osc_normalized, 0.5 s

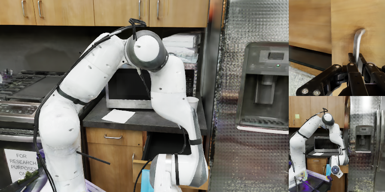R 372 -187 -96, 79 40 -47, 42 21 88, 11. Camera -383 -598 608, 76 55 -35, 59 -81 0

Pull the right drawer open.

[-0.001, 0.003, -0.001, 0.002, 0.000, 0.005, 0.10]
